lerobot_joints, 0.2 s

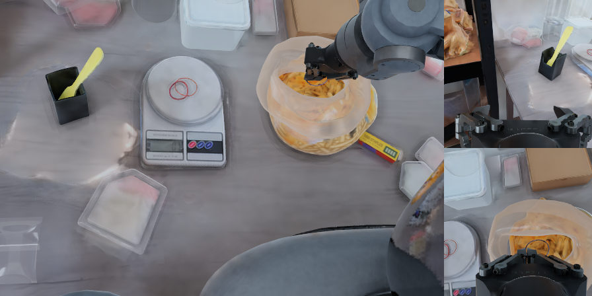R joints -144 -42 107 116 158 -9 73, 462 -144 146, 32 1 -95, -15 -99 -6, 2. L joints 97 -70 -88 -114 -10 29 71, 300 446 108, 75 -32 -58, -38 -93 2, 103. Camera 6 195 853, 40 -22 -89, -8 -98 20
{"right_j1.pos": -143.8, "right_j2.pos": -41.9, "right_j3.pos": 106.6, "right_j4.pos": 115.9, "right_j5.pos": 157.8, "right_j6.pos": -9.4, "right_j7.pos": 72.8, "right_grip.pos": 2, "left_j1.pos": 96.7, "left_j2.pos": -69.8, "left_j3.pos": -87.9, "left_j4.pos": -113.8, "left_j5.pos": -9.6, "left_j6.pos": 28.9, "left_j7.pos": 71.3, "left_grip.pos": 100}

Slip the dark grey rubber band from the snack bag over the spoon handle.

{"right_j1.pos": -141.8, "right_j2.pos": -37.3, "right_j3.pos": 107.8, "right_j4.pos": 120.4, "right_j5.pos": 155.0, "right_j6.pos": -13.2, "right_j7.pos": 69.6, "right_grip.pos": 0, "left_j1.pos": 96.7, "left_j2.pos": -69.8, "left_j3.pos": -87.9, "left_j4.pos": -113.8, "left_j5.pos": -9.6, "left_j6.pos": 28.9, "left_j7.pos": 71.3, "left_grip.pos": 100}
